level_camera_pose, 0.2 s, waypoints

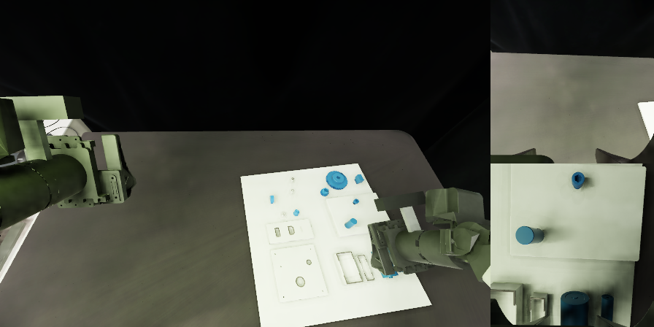R 329 531 79, -5 96 28, 99 0 16, 53. L -242 331 179, -3 67 74, 100 0 4, 72. Camera 564, 0 83 56, 100 0 0
R582633270495596528599500516053 L439583295497567574600500504072

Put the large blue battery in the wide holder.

R582633270496596527599500516052
